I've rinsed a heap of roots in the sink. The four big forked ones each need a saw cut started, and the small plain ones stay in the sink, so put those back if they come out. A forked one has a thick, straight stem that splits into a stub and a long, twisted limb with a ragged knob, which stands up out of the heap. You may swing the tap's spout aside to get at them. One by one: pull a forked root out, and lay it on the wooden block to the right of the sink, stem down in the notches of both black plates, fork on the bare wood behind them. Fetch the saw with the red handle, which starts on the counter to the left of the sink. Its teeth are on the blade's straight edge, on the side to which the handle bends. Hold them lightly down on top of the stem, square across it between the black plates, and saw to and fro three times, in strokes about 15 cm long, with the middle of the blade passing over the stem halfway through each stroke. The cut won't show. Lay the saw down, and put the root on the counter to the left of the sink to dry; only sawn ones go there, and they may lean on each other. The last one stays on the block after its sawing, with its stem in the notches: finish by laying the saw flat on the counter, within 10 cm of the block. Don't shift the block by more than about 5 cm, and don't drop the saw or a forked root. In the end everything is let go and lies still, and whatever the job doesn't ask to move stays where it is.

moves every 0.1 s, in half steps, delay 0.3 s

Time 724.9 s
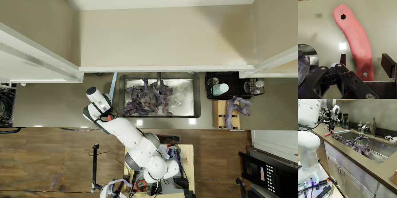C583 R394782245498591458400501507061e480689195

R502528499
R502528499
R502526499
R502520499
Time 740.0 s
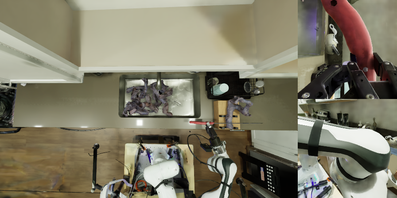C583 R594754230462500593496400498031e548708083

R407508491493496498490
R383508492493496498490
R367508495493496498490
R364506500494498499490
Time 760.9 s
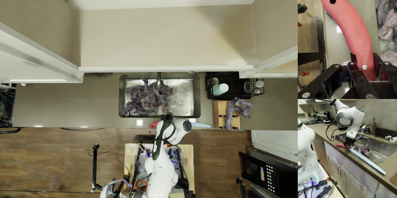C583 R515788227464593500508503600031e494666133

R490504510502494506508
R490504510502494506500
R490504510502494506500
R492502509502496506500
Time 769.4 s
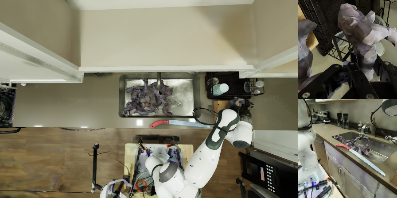C583 R649729266548557567516420557031e526669163

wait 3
R500474500
R500448500
R498404501
R496366501
R472346494503496503490
R450346486501494504490
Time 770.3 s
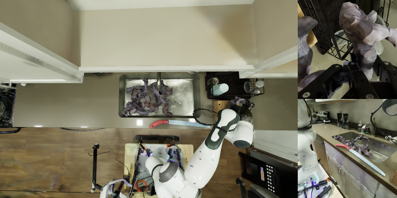C583 R649727267548558566515420559030e526669162

R424388480501492504490
R406432473499490506490
R395468472497490505490
R385490473497490505490
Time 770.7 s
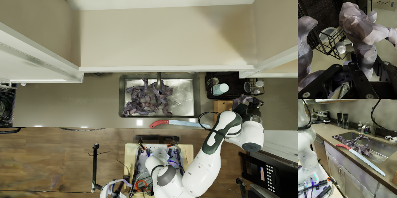C583 R647707268547557567513420559030e523667158

R376496472497490505490
R375496470497488505490
R373494467495488504490
R373492464495488504490
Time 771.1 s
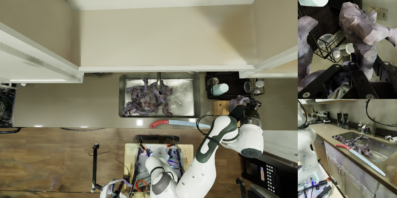C583 R636701266543558569511421560030e516665150

R374492463495490504490
R376494465495490504490
R377496466497490503490
R378498468497490503490
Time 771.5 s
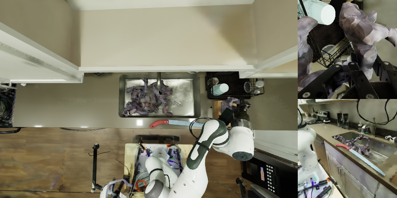C583 R621700265538560571508422562030e509664142

R378500468497488503490
R379500469497488503490
R381500471497490503490
R382500473497490503490
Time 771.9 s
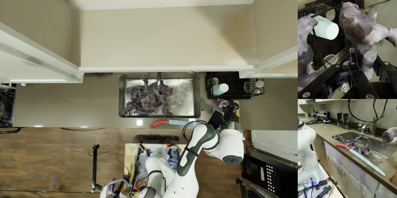C583 R605699263534561572504423563030e501665134

R382502473497490503490
R383502474497490503490
R386502474497490503490
R386502474497490503490
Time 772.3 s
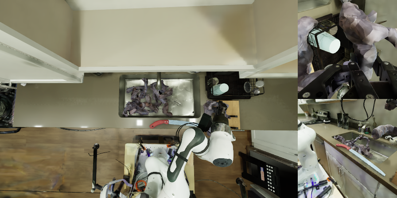C583 R590699262528562573501423564030e494667127

R387504476497490503490
R387504476497492503490
R389504477498492501490
R391506478498492501490
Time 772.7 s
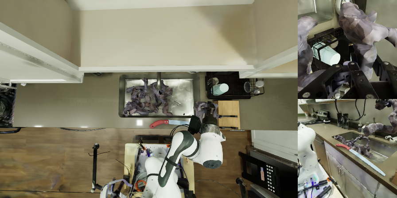C583 R575699261523563574497424565030e489670120

R391506481498490501490
R391508481498490501490
R392508482498490501490
R394508484500492503490
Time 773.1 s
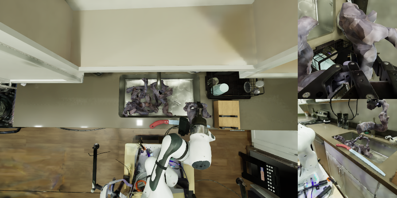C583 R559699261518564575493425565030e484674114

R393508486498492504490
R395508488499492506490
R396508490501490504490
R397510491501490504490
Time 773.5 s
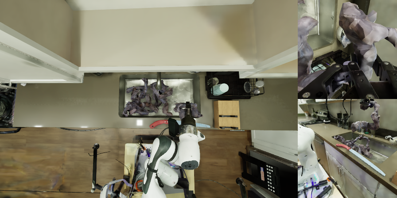C583 R544700260514564575488426566030e481677108

R399510490501490504490
R398512493501492504490
R398510493500492503490
R401510493500492503490
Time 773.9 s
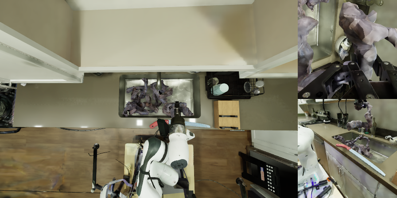C583 R529701261509565576484426565030e480680104

R402510494500492503490
R404512496499492506490
R405512498499492506490
R406512499501492504490
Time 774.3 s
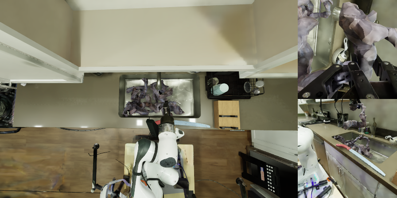C583 R513702262504565576480426564029e479682101

R406512502501492504490
R409510505503492503490
R408506511503492503490
R409504515504492505490
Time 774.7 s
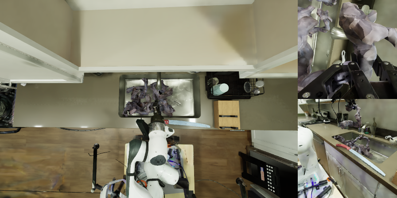C583 R498704263498566575476427564029e480683100

R410504519504492505490
R408502523504492505490
R405502526504492505490
R406502528502492506490
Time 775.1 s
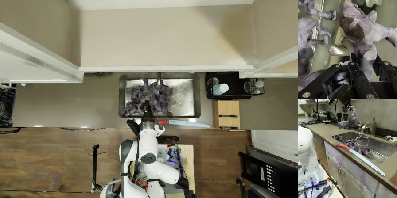C583 R484707264494566575472427562029e480683099

R405502529502492506490
R406502530502490506490
R407502532502490506490
R406502533504490507490
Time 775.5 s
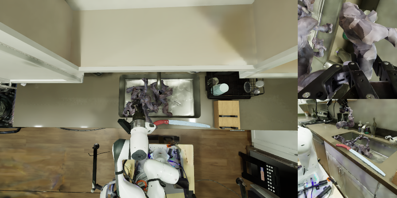C583 R470709266490566575469427560029e480682101

R404504534504492507490
R404504534504492507490
R405506536502492506490
R408504539504492505490
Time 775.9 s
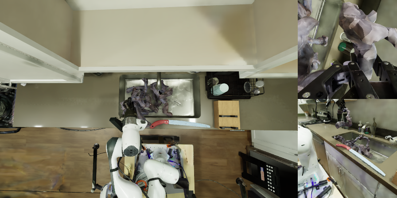C583 R456712269485565574465426558029e481679106

R412504544504492505490
R413504545504492505490
R413506545504492505490
R414504547504492505490
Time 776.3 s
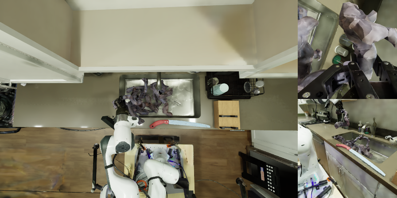C583 R441714272479565573462425555029e480676112

R414504547504492505490
R413504548504492505490
R419504546503494503490
R439498539
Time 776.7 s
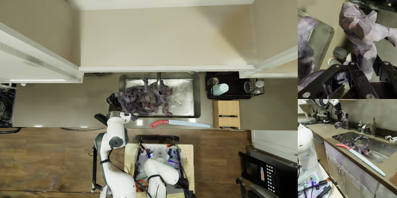C583 R427717276474564573460425552029e479673120

R449496536503496503490
R457494533
R462496529504498502490
R465496526
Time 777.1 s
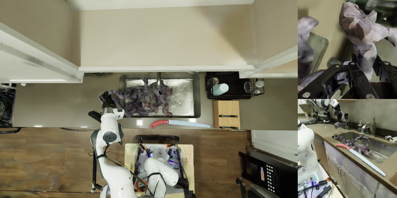C583 R415720281470563571458424550029e477672129

R469496522504498502490
R475494520
R480494519
R481494518
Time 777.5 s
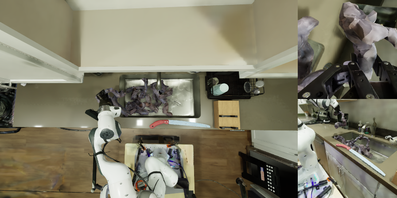C583 R409721283468563571457424548029e476671134

R483494517503500500490
R483496517
R489494514
R495494512
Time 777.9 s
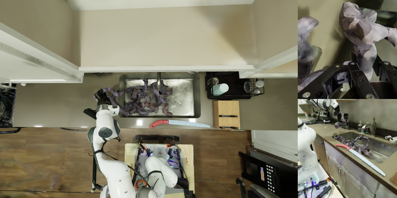C583 R406721284467562571457423548029e476671136

R499492511
R500492510
R500492510
R500492510
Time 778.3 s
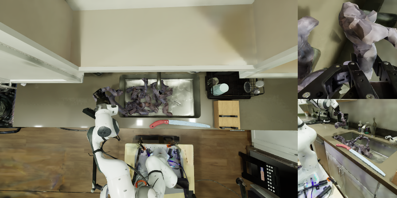C583 R404722285466562571457423547029e475671138

R499494508
R499496506
hold
hold
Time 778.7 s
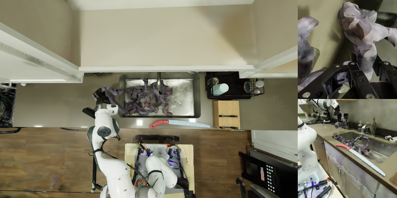C583 R404721286467562571457423547029e475671138

hold
hold
R472508510501496502490
R445516522503492500490
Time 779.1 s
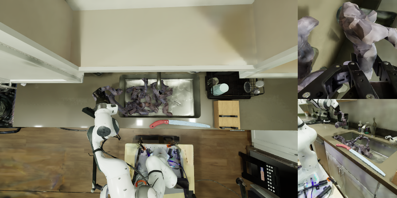C583 R404720287467562572457423547029e475671139

R426520530501490502490
R418522536501490502490
R415518538501490502490
R415516538503490503490
R414518540503488500490
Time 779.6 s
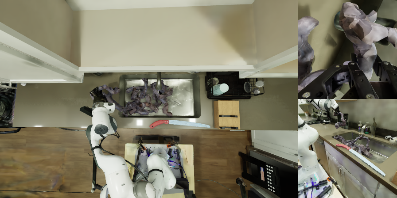C583 R396723289465561571456422544029e472672144

R412522541504488499490
R413526542503488497490
R413536545505488496490
R409544546505488493490
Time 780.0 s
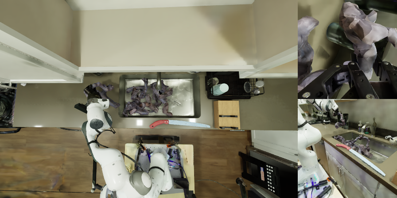C583 R384725294459559570455421542029e468675153

R409548546505488493490
R416564543504488489490
R424578539501488486490
R446568529500490487490
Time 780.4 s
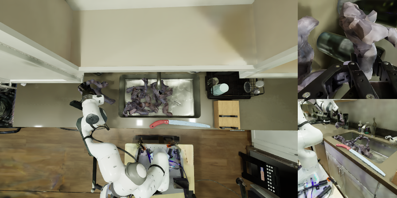C583 R372727299455557569454419537029e462681161

R462568520500492490490
R476566512501494492490
R483552504499494493490
R488550502501494494490
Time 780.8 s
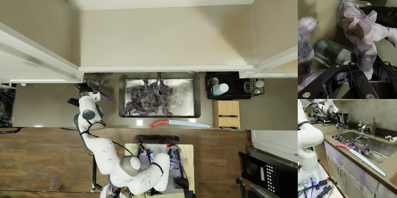C583 R363735304455558568450420535029e454688166

R490548500502496496490
R493548501
R496540501
R497540500
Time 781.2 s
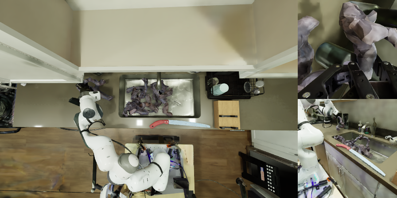C583 R361741305455559567449422535029e452692168

R498538501
R500538500
R500538500
R499540498
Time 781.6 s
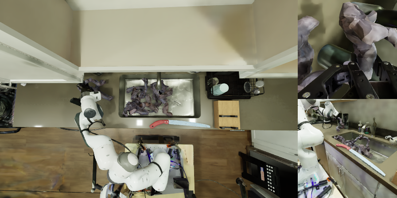C583 R360745305455559567449421535029e451693169

R499538498
R500534497
R500528497
R500524497
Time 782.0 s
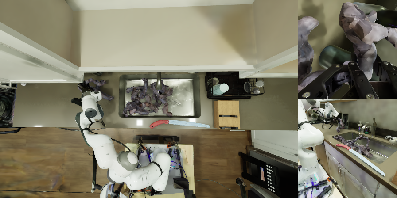C583 R360747305455559567449421535029e450694170

R500522497
R500520497
R500520497
R500518497
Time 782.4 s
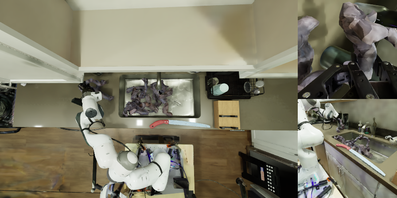C583 R360749305455559567449421535029e450694170

R500514497
R502512499
R503512500
R504512502
